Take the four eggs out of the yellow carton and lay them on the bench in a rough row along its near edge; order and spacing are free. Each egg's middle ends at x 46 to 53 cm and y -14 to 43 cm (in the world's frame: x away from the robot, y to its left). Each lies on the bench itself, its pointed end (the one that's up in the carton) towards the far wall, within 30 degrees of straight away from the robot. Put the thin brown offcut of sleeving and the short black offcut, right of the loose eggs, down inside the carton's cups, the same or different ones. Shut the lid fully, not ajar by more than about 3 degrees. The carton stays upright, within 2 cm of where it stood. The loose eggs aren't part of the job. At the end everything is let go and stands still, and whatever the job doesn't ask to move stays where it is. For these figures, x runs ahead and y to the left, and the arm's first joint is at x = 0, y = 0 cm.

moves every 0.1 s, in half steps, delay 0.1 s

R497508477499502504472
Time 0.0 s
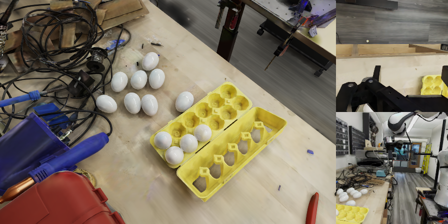C562 R533587401530595490565472429088e609479463

R494516458496502510472
R493524436494502514475
R493526434494504514484
R490522434494504514493
R490524434493504516500
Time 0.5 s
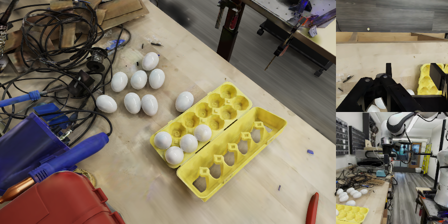C562 R531591388520597486566476429059e608479460

R490524434493504516500
R491526432493504516500
R496516456496502510500
R493516456496504510500
R490516448496504513500
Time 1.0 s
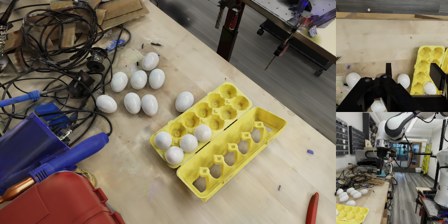C562 R529597373508598481567481428060e605479454

R491526427494504517500
R495522451496502510500
R490516459496502510500
R488514449494504511500
R491528427493504516500
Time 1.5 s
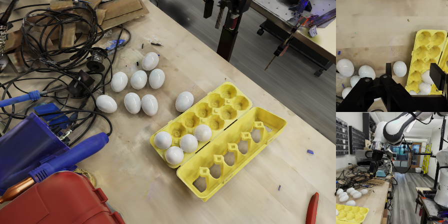C562 R527601360497597477567484427060e602480448

R494524455497502511500
R488516460497502511500
R488514449496504513500
R491528427493504516500
R493526453496502510500
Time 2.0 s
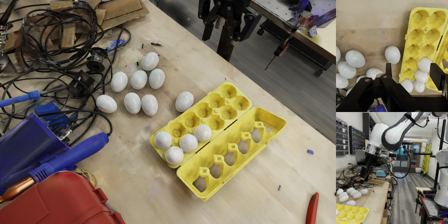C562 R526607345485595473567489426060e598483439

R488518460496504510500
R488514452496504513500
R493530428496504516500
R493526453497502509500
R487518459496502510500
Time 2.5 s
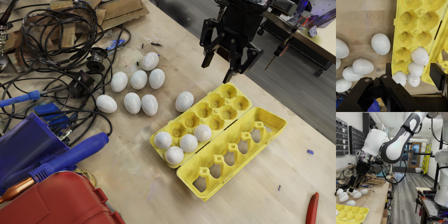C562 R525614332475592470566493425060e594489427

R486516452494504514500
R493534431494504517500
R494528452496502510500
R487514462496502510500
R487510465496504510500
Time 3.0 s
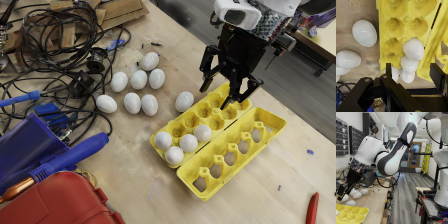C562 R523620320466588467565496424060e595497414

R494522452497502511500
R496524459497502509500
R487508476496502507500
R493504482497502506500
R498508482
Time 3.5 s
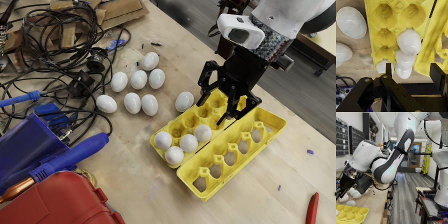C562 R521624311459584465563499423060e598503405

R497508480499502504500
R493506484
R497504486499500504500
R497506486
R497504486497502503500
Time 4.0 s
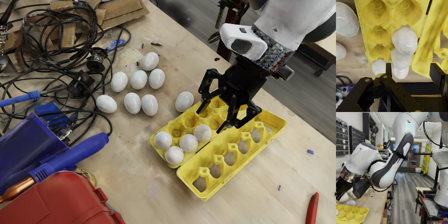C562 R521626308457583465563500422060e600506401

R497504492
R499500496
hold
R497496500
hold
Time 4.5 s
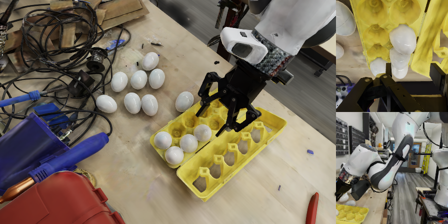C562 R520626306455582464562500422060e601508400

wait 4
R497522500
R493542501
R490554499
R487548496
R493530496
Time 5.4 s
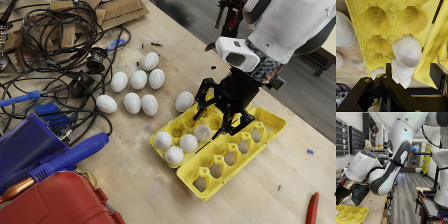C562 R519634307455582464562500422060e600512397

R494524497
R497518497
R497514497
R497510497
R499508499
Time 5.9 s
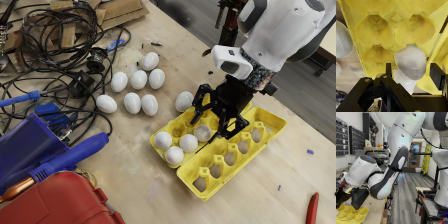C562 R518639307455582464562500422060e599516394

R499506499500502500460
R500504497500502500460
R500502497500500500460
R499502499500500500460
R499502499500500500460
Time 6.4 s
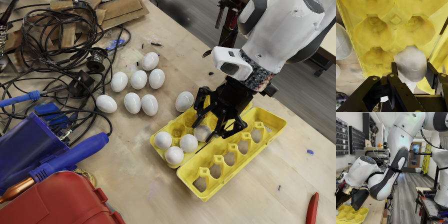C562 R518639307455582465562500421045e599516394

R499502499500500500460
R501480499500500500460
R503458503
R504440504
R507440510
